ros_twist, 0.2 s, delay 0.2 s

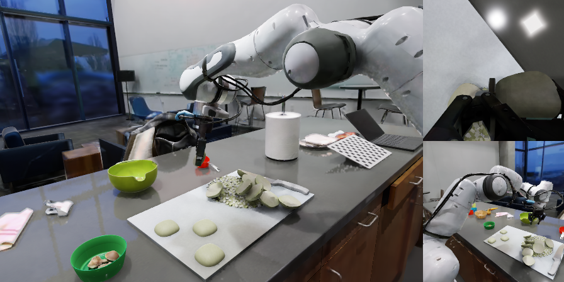R 746 -32 119, 5 22 -98, 79 -61 -10, 62. Camera 51 507 429, 73 -64 -26, -67 -74 -4

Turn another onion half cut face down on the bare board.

twist: {linear: {x: -0.065, y: 0.076, z: -0.023}, angular: {x: -0.64, y: 0.16, z: 0.35}}
gripper: {position: 0.048}
